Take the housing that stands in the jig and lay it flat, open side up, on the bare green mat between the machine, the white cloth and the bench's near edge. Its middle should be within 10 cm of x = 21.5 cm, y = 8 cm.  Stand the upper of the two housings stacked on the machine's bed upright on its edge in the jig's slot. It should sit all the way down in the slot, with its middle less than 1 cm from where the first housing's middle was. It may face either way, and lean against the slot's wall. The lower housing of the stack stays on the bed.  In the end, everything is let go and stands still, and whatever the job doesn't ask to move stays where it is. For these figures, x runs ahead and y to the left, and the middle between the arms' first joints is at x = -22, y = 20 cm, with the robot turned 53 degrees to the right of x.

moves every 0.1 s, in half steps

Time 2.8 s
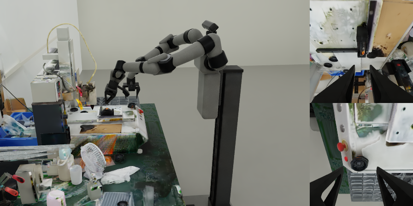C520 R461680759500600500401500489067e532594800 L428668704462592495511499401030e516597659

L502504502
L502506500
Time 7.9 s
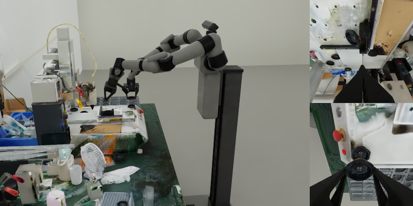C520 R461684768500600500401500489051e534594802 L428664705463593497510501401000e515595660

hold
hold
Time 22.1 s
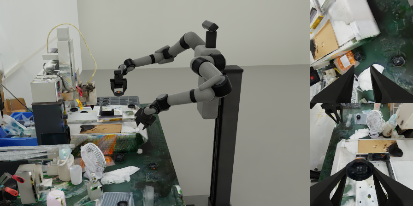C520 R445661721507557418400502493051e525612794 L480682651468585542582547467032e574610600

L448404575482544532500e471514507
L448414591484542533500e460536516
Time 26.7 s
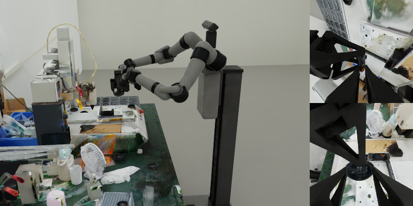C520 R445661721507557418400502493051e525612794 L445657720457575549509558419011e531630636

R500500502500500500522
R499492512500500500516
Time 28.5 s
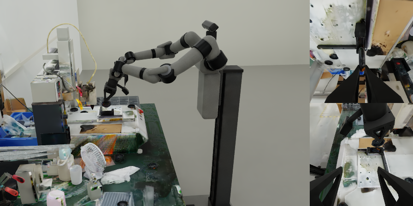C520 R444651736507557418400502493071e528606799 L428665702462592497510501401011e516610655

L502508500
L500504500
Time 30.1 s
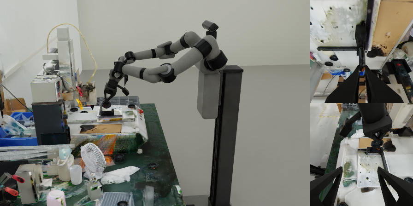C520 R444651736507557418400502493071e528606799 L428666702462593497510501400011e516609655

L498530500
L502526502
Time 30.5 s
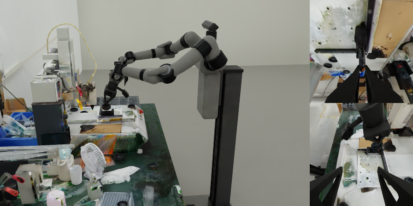C520 R444651736507557418400502493071e528606799 L428669702462593497510501400011e516610656

L502508500
L502508500
L502506500
L502506500
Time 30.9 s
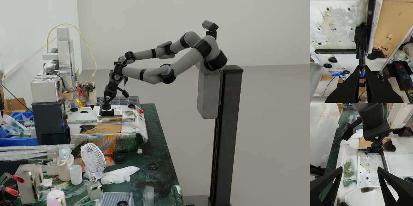C520 R444651736507557418400502493071e528606799 L428670702462593497510501400011e516610656

L500506500
hold
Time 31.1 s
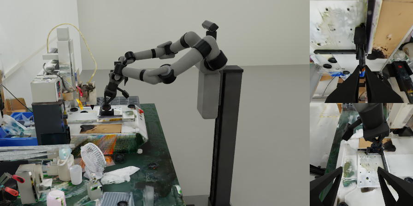C520 R444651736507557418400502493071e528606799 L428670702462593497510501400011e516610656

hold
hold
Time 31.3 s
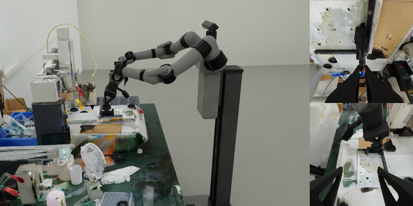C520 R444651736507557418400502493071e528606799 L428670703462593497510501400011e516611656

hold
L502506500
L502510502
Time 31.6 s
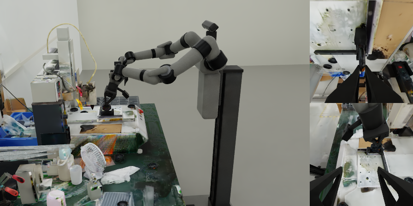C520 R444651736507557418400502493071e528606799 L428671703462593497510501400011e516611656

L502522500
L502532500
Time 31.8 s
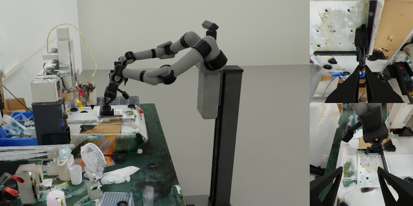C520 R444651736507557418400502493071e528606799 L428673703462592497510501400011e516612656

L502536500
L502534500
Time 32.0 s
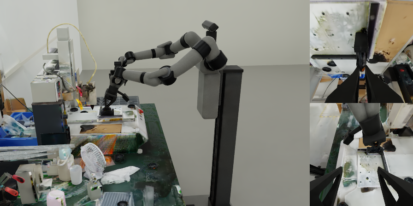C520 R444651736507557418400502493071e528606799 L428676703462593498510501400011e516613657

L500524498
L500516498
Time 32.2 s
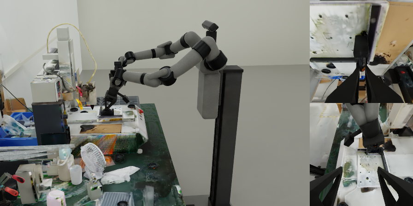C520 R444651736507557418400502493071e528606799 L428678703462593498510501400011e516614658

L500506498
L500504498
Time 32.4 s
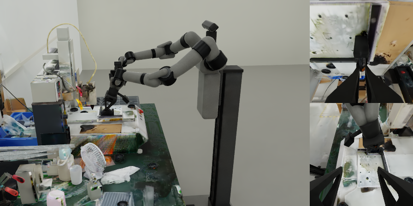C520 R444651736507557418400502493071e528606799 L428678703462593497509501400011e516614658

L500504498
L500504498
L500504498
L500504498
L500504498
L500504498
L500504498
L500504498
L500504498
L500504498
L502504498
L500504498500498500520
L500502498500498500520
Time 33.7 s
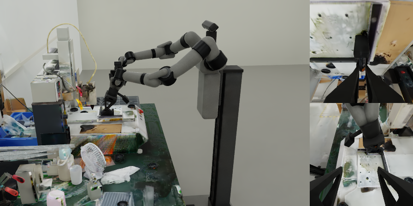C520 R444651736507557418400502493071e528606799 L428678703462592497510501400013e516614658

L502500500498500498517
L502492500
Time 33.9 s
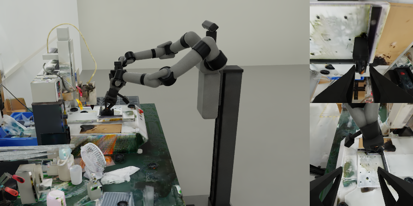C520 R444651736507557418400502493071e528606799 L428680703463593497511501401029e517614658

L502468500
L504448502
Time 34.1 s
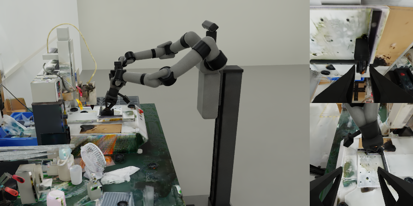C520 R444651736507557418400502493071e528606799 L429678703464593498511502401029e517614657

L522424500
L544414501
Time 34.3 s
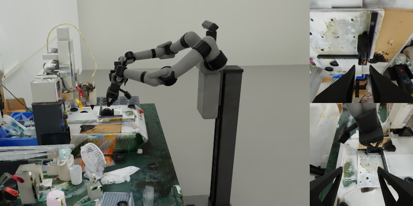C520 R444651736507557418400502493071e528606799 L433670705464593498509502400029e518613653

L543430496
L531448489
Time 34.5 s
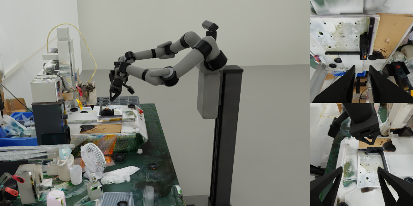C520 R444651736507557418400502493071e528606799 L436664705463593498509502400029e519612648

L519474492
L506484497
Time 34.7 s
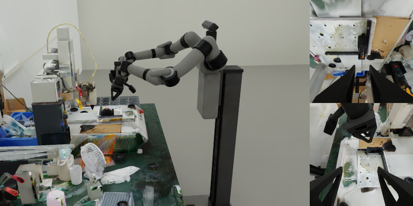C520 R444651736507557418400502493071e528606799 L438663704463593498510501401029e520611646

L500490498
L500490500
L500490500
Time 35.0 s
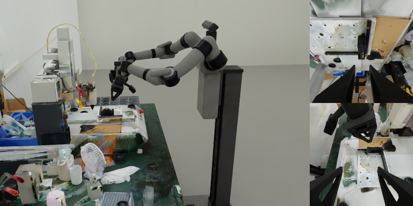C520 R444651736507557418400502493071e528606799 L438663704463593497510501401029e520611646

L500490500
L500492500
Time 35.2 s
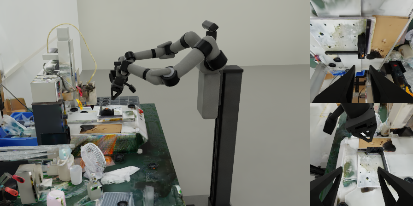C520 R444651736507557418400502493071e528606799 L438662704463593497510501400029e520611646

L500496500
hold
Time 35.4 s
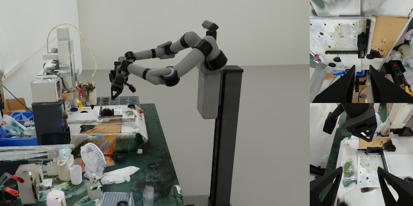C520 R444651736507557418400502493071e528606799 L438662704463593497510501400029e520611646

hold
hold
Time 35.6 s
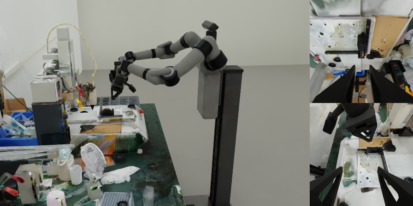C520 R444651736507557418400502493071e528606799 L438662704463593497510501400029e520611646

hold
hold
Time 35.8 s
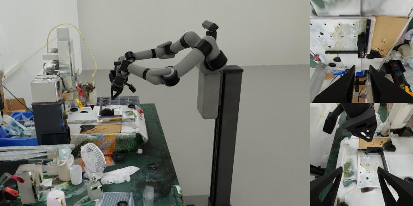C520 R444651736507557418400502493071e528606799 L438662704463593497510501400029e520611646

hold
hold
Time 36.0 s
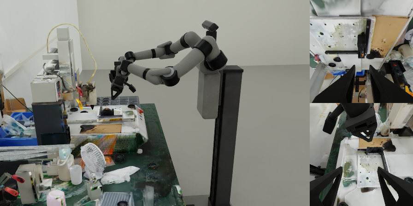C520 R444651736507557418400502493071e528606799 L438662704463593497510501400029e520611646

hold
hold
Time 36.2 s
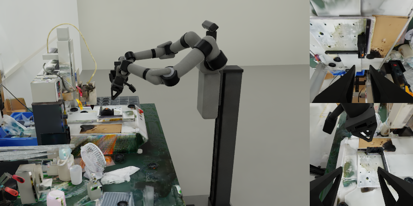C520 R444651736507557418400502493071e528606799 L438662704463593497510501400029e520611646

hold
hold
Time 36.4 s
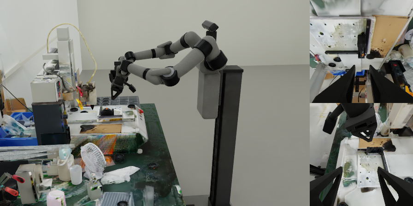C520 R444651736507557418400502493071e528606799 L438662704463593497510501400029e520611646

done
